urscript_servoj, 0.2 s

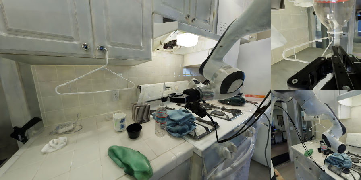R joints -18 15 -12 -135 91 95 -148, 551 -20 220, 55 83 -12, -83 55 0, 8. Camera 253 339 350, 84 -52 -16, -53 -85 -4
servoj([-0.3162, 0.2551, -0.2042, -2.3475, 1.5922, 1.6655, -2.5846])
rq_move(233)

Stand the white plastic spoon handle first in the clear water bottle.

servoj([-0.3214, 0.2920, -0.2014, -2.3254, 1.6000, 1.6462, -2.6008])
rq_move(255)
